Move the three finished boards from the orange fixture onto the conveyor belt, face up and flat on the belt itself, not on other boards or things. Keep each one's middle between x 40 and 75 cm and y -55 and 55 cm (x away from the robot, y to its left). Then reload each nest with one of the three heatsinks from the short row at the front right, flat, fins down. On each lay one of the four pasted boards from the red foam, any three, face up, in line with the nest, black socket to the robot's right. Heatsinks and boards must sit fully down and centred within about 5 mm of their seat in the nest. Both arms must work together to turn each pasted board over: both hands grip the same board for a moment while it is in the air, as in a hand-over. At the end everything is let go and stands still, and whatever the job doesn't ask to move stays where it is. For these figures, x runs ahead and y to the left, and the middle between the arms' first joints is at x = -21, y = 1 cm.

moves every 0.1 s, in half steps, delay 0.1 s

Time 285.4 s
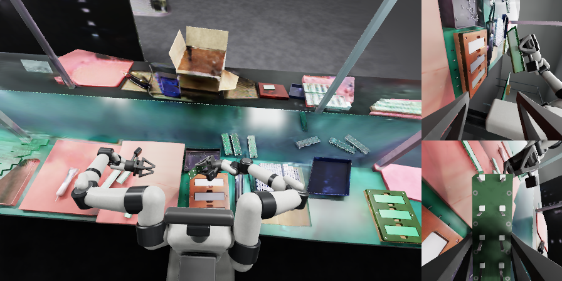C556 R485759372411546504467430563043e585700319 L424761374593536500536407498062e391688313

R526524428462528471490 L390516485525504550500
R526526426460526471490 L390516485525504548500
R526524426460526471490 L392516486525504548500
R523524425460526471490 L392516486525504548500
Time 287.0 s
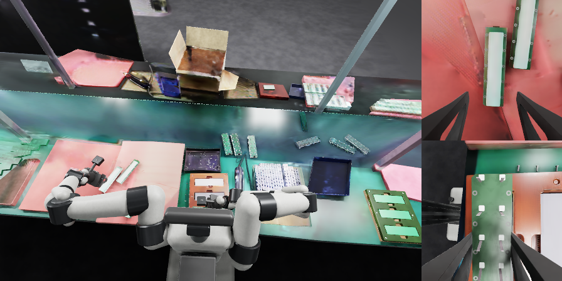C556 R498791330450586488496512599043e587696313 L357781369515592535592501461062e388673298

R501516508 L504536498
R500508504 L497514499
R496502502 L496504500
R496498500
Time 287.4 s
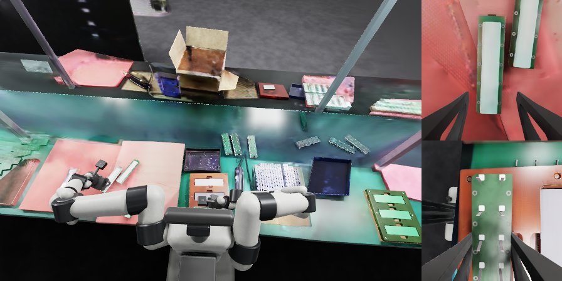C556 R498794331450586489496511599043e587697314 L357786368515593534592500461062e387677300

R496498502
R496500500
R496500500
hold
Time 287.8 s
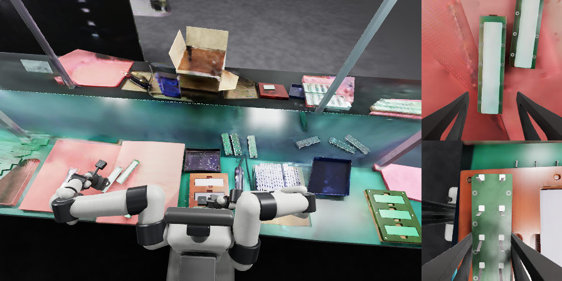C556 R498793331449585488496511599043e587697314 L357785368515593535592500460062e387677300

hold
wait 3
R502502499
R504506498501498497490
R506508498
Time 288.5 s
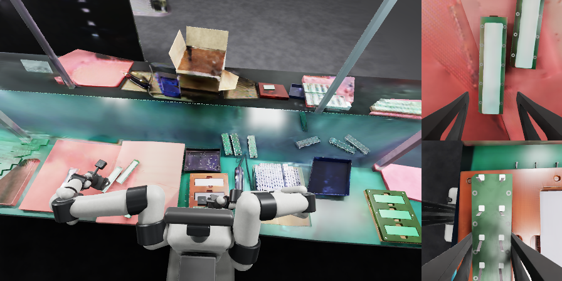C556 R498794331449586489495510599043e587697314 L357785368515592535592500460062e387677300

R504506498
R506508498
R506510498
R504510498
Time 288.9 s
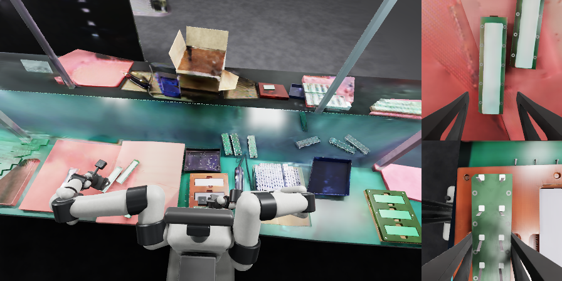C556 R499795332450586489495510599043e587698314 L357785368515592535592500460062e387677300

R501506497
R501506497
R504506498
R506504500
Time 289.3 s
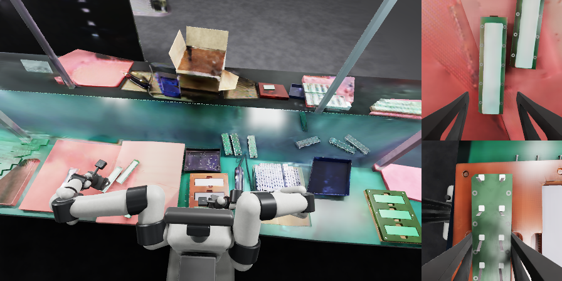C556 R499797332450586489495510599043e587698314 L357785368515592535592500460062e387677300

R505502502
R508502503
R509500505
R508500503
